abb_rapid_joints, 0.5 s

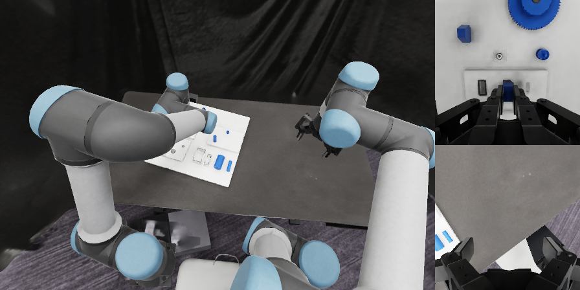R joints -205 -116 116 -89 -90 17, 330 -253 307, -2 1 -100, -66 -75 1, 85. L joints -198 -67 112 -135 -90 -3, 559 204 45, 0 0 -100, -27 -96 -1, 11. Camera -87 49 963, 52 0 -85, 4 -100 3
T_ROB_R: MoveAbsJ [-204.8,-115.7,116.0,-89.0,-89.8,16.7], vmax, fine, tool0;
T_ROB_R: g_MoveTo 84.9;
T_ROB_L: MoveAbsJ [-198.4,-67.0,111.8,-134.8,-89.8,-3.0], vmax, fine, tool0;
T_ROB_L: g_MoveTo 11.4;

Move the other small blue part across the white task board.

T_ROB_L: MoveAbsJ [-198.4,-66.5,111.7,-135.2,-89.8,-3.0], vmax, fine, tool0;
T_ROB_L: g_MoveTo 2.7;
